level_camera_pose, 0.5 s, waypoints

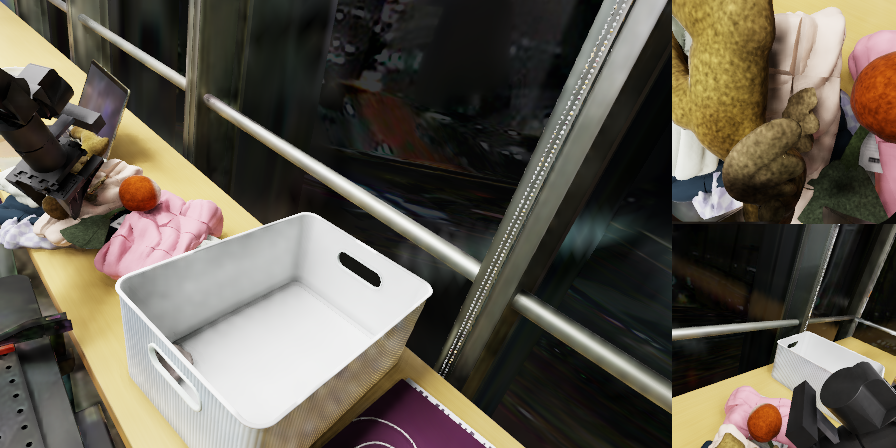R -413 451 682, 9 84 53, 97 6 -25, 68. Camera 551, 10 48 87, 98 -21 0
R397613421509584553597506475068

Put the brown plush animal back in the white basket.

R395615423508583555596508474000
